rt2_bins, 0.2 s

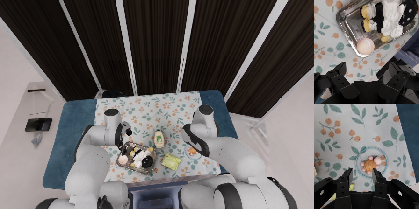R 343 -267 175, 0 0 -100, -36 -93 0, 38. L 271 214 180, -24 5 -97, -75 -65 15, 82. Camera -91 -13 1201, 56 -2 -83, -4 -100 -1

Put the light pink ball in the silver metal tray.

0 128 128 128 128 128 128 141 128 128 128 128 128 128 8
